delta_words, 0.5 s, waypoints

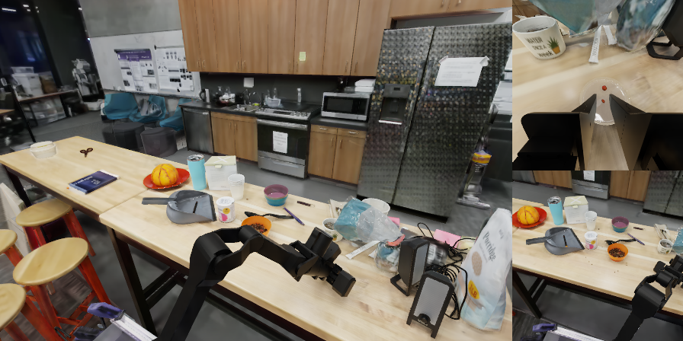R 230 642 595, 64 63 44, 57 0 -82, 19. Camera 660, -1 42 91, 100 3 0

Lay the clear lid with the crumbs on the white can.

R right 8 up 14 away 5 open 56
